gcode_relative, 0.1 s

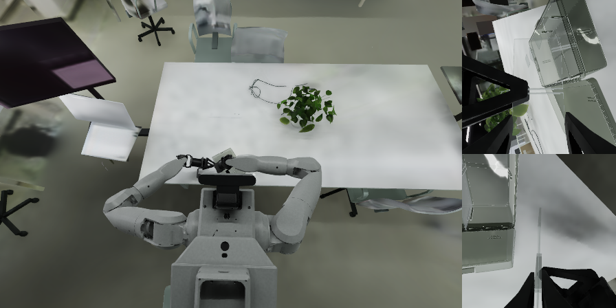R 398 94 131, 10 39 -91, -63 73 25, 7. L 418 128 125, 2 -92 -39, 11 39 -91, 46. Camera 1 -17 1339, 38 2 -92, 3 -100 -1

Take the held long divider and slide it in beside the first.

T1 G91 G1 X0.0 Y0.0 Z0.0 A0.0 B0.0 C0.0 S0.0
T2 G91 G1 X0.0 Y0.0 Z0.0 A0.0 B0.0 C0.0 S67.6
